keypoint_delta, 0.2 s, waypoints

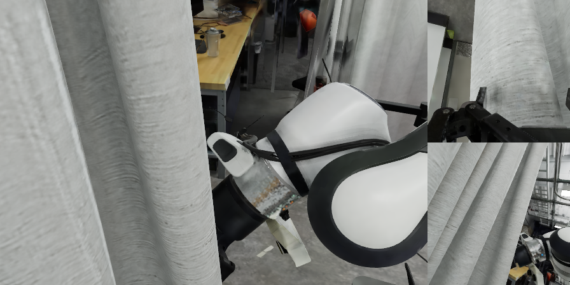R -69 400 324, -70 70 -13, 18 0 -98, 88. Camera 736, 0 51 86, 100 0 0

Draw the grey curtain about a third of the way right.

R492499503508501462494502541
